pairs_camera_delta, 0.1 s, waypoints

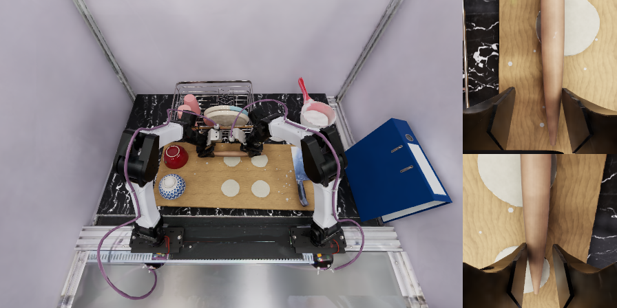R 85 -8 948, -46 42 78, -1 -88 47, 31. L -83 -21 955, 76 28 59, -1 91 -42, 56. Camera 854, -1 -51 -86

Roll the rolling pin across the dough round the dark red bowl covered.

R: position x=+8 y=-9 z=+10 rotation rx=+2.8 ry=+1.6 rz=-0.7 grip=-1 | L: position x=-1 y=-10 z=+4 rotation rx=+2.1 ry=-1.2 rz=-1.0 grip=-1
